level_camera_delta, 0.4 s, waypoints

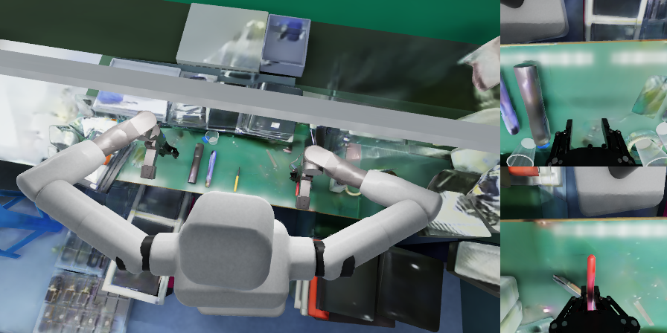R 203 1099 295, 0 100 0, -98 0 17, 10. L -330 1061 396, 0 100 -1, -99 0 16, 47. Camera 1139, 0 95 31, 100 0 0

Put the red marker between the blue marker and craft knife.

R341500518500500500490 L500500500500500500501
